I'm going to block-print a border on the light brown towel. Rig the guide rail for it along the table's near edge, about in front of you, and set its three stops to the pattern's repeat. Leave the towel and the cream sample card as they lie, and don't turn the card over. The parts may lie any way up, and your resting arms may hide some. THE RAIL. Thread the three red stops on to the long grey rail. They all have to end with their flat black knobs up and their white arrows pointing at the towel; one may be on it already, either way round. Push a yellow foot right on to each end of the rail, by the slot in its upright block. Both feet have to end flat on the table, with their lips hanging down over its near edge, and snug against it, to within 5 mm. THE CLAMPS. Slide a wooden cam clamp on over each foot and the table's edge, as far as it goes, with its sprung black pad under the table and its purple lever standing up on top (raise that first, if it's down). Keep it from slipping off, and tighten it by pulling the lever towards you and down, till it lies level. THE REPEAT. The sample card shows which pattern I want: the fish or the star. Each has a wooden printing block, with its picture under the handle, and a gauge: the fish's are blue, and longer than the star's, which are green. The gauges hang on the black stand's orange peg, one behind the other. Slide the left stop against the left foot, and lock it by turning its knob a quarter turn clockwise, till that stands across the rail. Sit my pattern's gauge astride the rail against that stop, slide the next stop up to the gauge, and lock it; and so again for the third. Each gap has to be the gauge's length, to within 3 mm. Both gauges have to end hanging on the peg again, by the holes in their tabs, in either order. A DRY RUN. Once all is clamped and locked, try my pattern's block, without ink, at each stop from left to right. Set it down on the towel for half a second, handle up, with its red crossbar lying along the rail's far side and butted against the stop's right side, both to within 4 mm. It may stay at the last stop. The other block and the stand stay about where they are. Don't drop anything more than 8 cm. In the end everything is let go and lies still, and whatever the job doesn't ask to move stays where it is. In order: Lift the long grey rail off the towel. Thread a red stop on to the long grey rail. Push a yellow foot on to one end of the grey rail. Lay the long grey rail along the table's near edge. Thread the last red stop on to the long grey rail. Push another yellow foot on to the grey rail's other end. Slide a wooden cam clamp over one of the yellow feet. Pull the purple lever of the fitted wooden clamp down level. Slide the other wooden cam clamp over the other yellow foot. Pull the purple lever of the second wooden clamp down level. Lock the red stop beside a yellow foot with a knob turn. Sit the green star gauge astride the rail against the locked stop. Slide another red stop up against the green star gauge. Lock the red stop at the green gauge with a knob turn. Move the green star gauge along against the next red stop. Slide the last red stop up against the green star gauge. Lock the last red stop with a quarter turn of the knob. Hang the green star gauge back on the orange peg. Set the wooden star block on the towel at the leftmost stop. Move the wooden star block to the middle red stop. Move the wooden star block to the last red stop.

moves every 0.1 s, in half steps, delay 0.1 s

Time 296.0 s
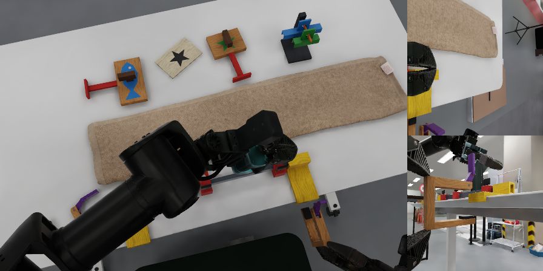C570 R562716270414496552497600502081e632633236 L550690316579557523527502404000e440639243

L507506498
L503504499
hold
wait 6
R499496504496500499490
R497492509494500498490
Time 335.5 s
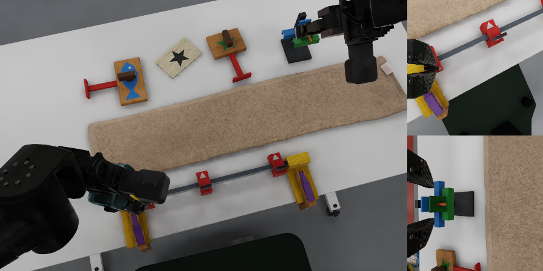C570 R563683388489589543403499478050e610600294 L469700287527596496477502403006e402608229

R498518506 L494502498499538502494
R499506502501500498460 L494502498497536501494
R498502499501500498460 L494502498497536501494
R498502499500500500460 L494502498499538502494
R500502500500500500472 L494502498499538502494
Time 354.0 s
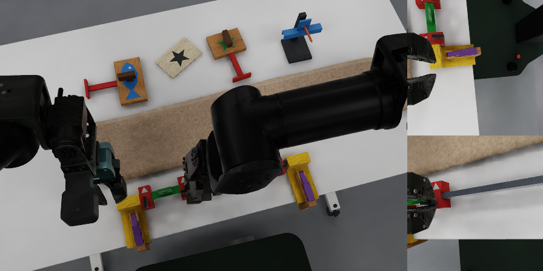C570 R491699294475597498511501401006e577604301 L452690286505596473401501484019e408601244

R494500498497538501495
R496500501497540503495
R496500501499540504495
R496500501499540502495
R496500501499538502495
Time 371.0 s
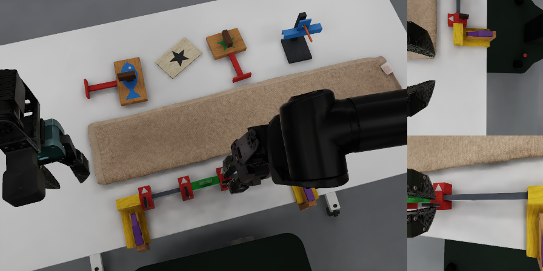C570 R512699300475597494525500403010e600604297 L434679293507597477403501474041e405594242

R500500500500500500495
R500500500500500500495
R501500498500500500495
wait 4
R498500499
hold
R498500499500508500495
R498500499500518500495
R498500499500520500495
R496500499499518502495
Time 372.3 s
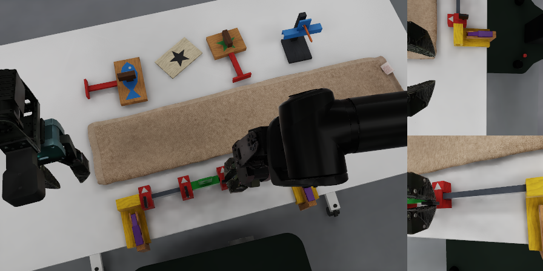C570 R513699300475597496518501402006e600607296 L434679293507597477403501474041e405594242

R496500499499518502495
R498500499497518501495
R498500499498518499495e496506499
R496500499500516500495e495500503
R496500499500516500495
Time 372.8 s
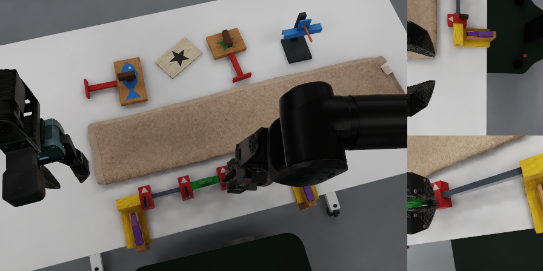C570 R513699300474597500501500400006e600611294 L434679293507597477404501474041e405594242

R498500499500516500495
R498500499499516502495
R496500499499514502495e499496502
R498500499498514499495e498490506
R501500503498514499495
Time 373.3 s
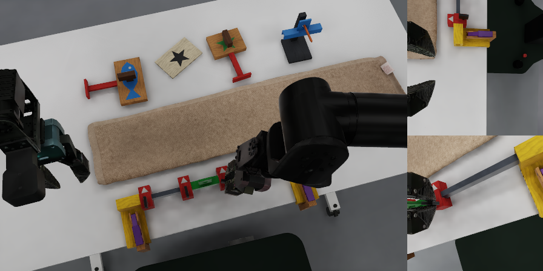C570 R512699300474596504488500401006e600613293 L434679293507597477404501474041e405594242

R499500502500516500495
R497500501500516500495
R496502499500516500495e502496501
R496500499499516502495e504494501
R502502501500516500495
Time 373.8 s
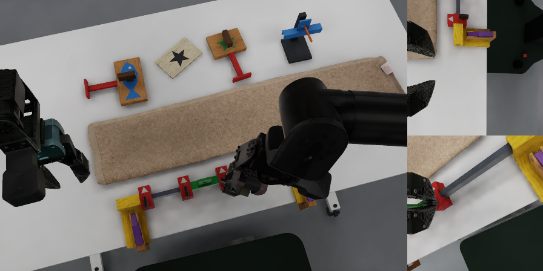C570 R512699300475597507474500403006e600614293 L434679293507597477404501474041e405594242

R501502503500518500495
R500502500500520500495
R500500500500522500495
R500500500500524500495
R499502502500524500495
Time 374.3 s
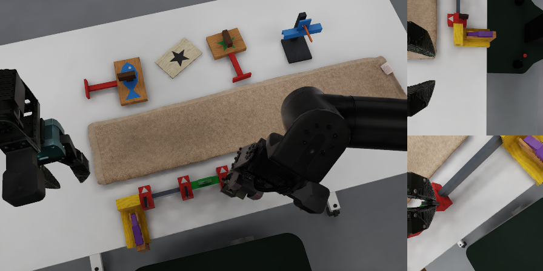C570 R512699300477597512458501409006e602616292 L434679293507597477404501474041e405594242

R500502500499526502495
R500500500499528502495
R500500500500530500495
R499500502500532500495
R500500500500534500495
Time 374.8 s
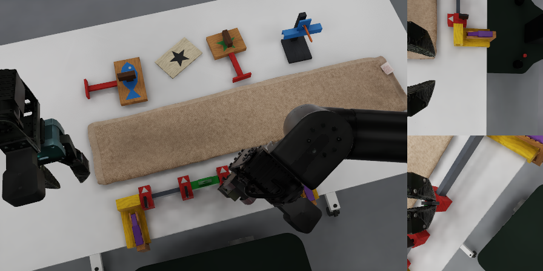C570 R512699300480597517437501423006e603619289 L434679293507597477404501474041e405594242

R499500502500536500495
R499500502500536500495
R499500502500536500495
R499500502500538500495
R499500502502538501495e496536473
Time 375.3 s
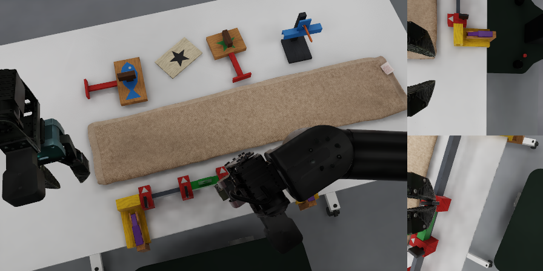C570 R512699300487597522415501447006e604625285 L434679293507597477404501474041e405594242

R499500502502538501495e494536473
R499500502500538500495
R499500502500540500495
R499500502502540501495
R499500502502522501495
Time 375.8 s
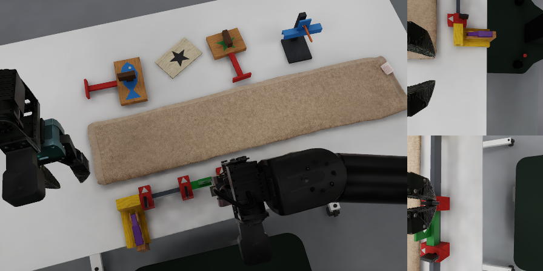C570 R513699301495597526402501479006e602632279 L434679293507597477404501474041e405594242

R499500502500506500495
hold
hold
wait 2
R501500503500502500515
R501500503500502500515
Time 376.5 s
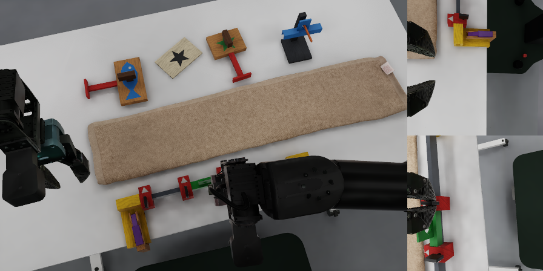C570 R513699301497596526401501485007e601634278 L434679293507597477404501474041e405594242

R501500503500500500513
R499500497500500500506
hold
hold
hold
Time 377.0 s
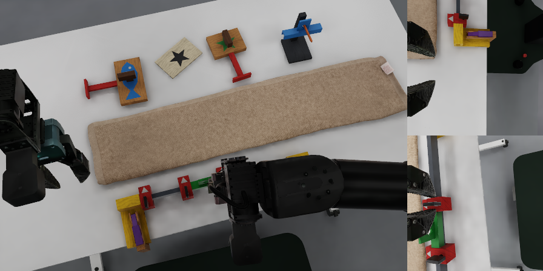C570 R513699301497596526401501486020e601634278 L434679293507597477404501474041e405594242

hold
R497474491502498501500
R495452484504498501500
R494456487
R484470490509494503530
R475480492515492505530e492492512
R473484485515492505523e489492513
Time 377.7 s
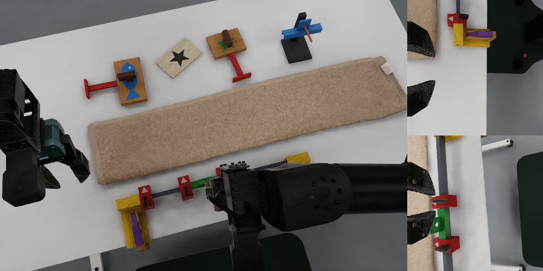C570 R511691299495595531401500483034e600634278 L434679293507597477404501474041e405594242

R484490490509494503509
R485494493508494503500
R484494497508494503500
R484496492508494503500
R485496493508496501500
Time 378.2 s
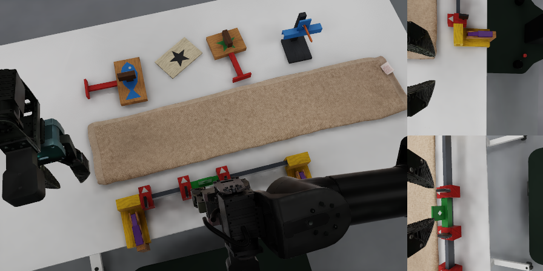C570 R506689297491591539402499478050e598634279 L434679293507597477404501474041e405594242

R485498493508496501500e489492513
R485498493508496503500e491490514
R491496497506496502500
R495498496
hold
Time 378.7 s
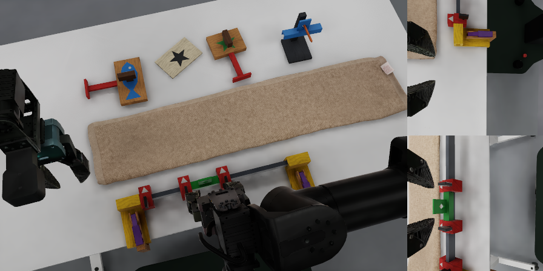C570 R504688295489589544403500475050e596633281 L434679293507597477404501474041e405594242

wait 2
R491520514506500502500
R484540528509500503500
R490552528506500500500
R494548523
R499532515
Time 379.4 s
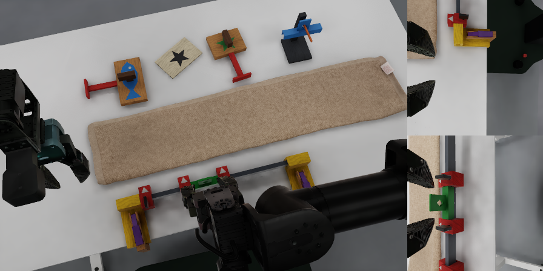C570 R501695300486586548403499475050e595634280 L434679293507597477404501474041e405594242

R502518507
R500508500500500500460
R500504500500500500460
R501502498500500500460
R501502498500500500472
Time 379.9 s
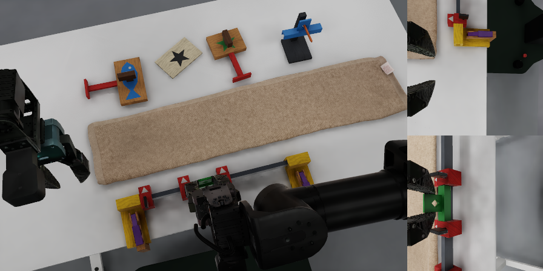C570 R500698302487586549403499475029e595635280 L434679293507597477404501474041e405594242

R501502498500500500472
R503502499498500499472
R501486498
R500468500
R500446513
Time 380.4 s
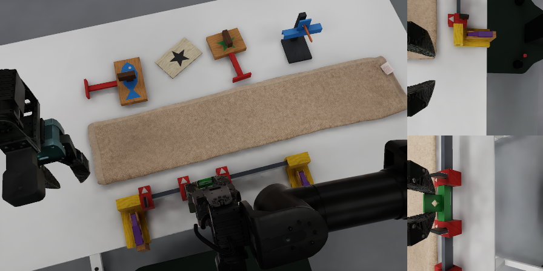C570 R500697301487587548403499475029e595634280 L434679293507597477404501474041e405594242

R500434525
R501432534
R504450550500502500490
R506466563
R521476575
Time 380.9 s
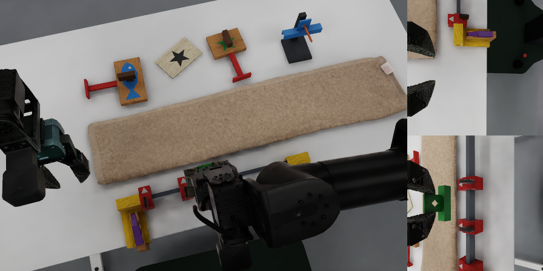C570 R501684308487588547403499475029e596628285 L434679293507597477404501474041e405594242

R533484570501502498490e530454523
R548494565e539456517
R553496562499502497490
R557502555
R554498558
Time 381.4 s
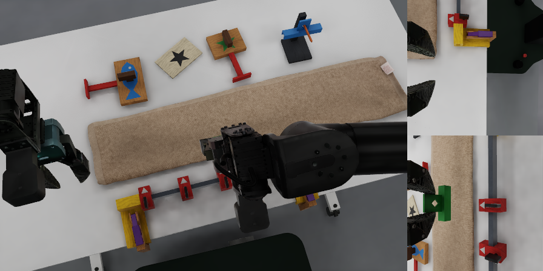C570 R508683321488588545403499475029e602620289 L434679293507597477404501474041e405594242

R556500554
R557500555498502499490
R557500555
R559500558
R558502553
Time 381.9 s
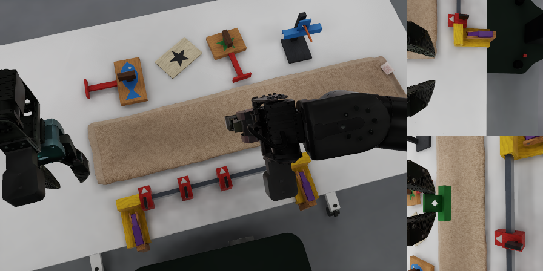C570 R521683334488589544403499476029e612613288 L434679293507597477404501474041e405594242

R558500553499502497490
R556500553e520488492
R555498556e517490493
R557500555498504499490
R557500555
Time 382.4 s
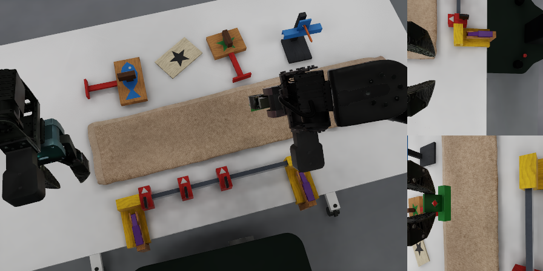C570 R535685347488590543403499476029e618609286 L434679293507597477404501474041e405594242

R554496558
R554496558
R554496560499502497490
R554494560
R551494561
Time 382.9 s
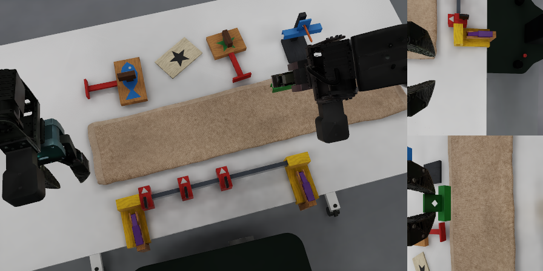C570 R548686360489591541403499477029e620605287 L434679293507597477404501474041e405594242

R551496557
R530496535
R526496530499502497490
R525498532
R532494538
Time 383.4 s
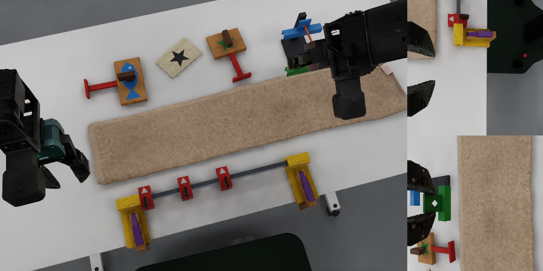C570 R556685369490591540403499477029e619602288 L434679293507597477404501474041e405594242

R518496523
R513498517e490504505
R513498517498500499490
R515498518
R511496516
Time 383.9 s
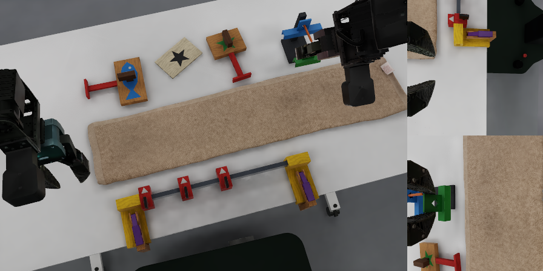C570 R561685375491591540403500478029e617602290 L434679293507597477404501474041e405594242

R510496514
R510496514
R511498512
R511498512
R506498508
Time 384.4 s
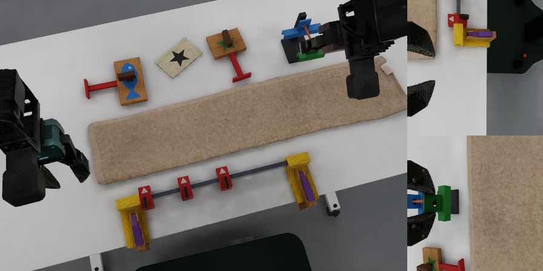C570 R564685379490591540402499478029e615601291 L434679293507597477404501474041e405594242

R503498503
hold
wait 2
R501502511
R498506518
R497508522
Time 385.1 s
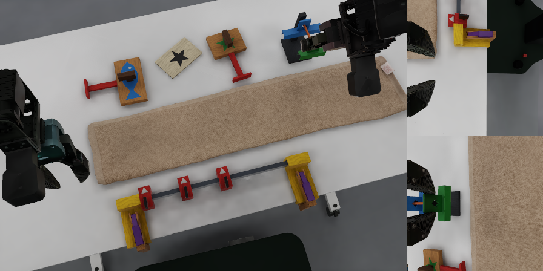C570 R565685381491591540403500478029e614601292 L434679293507597477404501474041e405594242

R495510521
R497506522498498499490
R496504520
R497500522
R496500518
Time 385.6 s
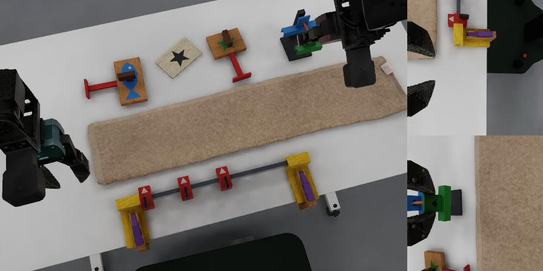C570 R564687385490592539403499477029e608600295 L434679293507597477404501474041e405594242

R497500516
R497500514
R497502514
R497502516
R498500512
